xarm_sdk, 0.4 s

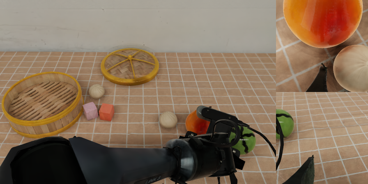R 169 -346 129, 89 -21 -40, -20 -98 6, 100. L 347 -155 30, 56 -25 -79, -45 -89 -3, 72. Camera 18 29 525, 74 -1 -67, -1 -100 1
right.set_servo_cartesian([168.6, -346.0, 128.6, 170.8, -66.3, -3.3])
right.set_gripper_position(850)
left.set_servo_cartesian([346.6, -154.7, 29.8, -177.5, -37.7, -28.5])
left.set_gripper_position(618)

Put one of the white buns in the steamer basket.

right.set_servo_cartesian([168.7, -346.0, 128.8, 170.7, -66.3, -3.2])
left.set_servo_cartesian([354.5, -156.5, 21.3, -178.3, -38.2, -27.6])
left.set_gripper_position(617)
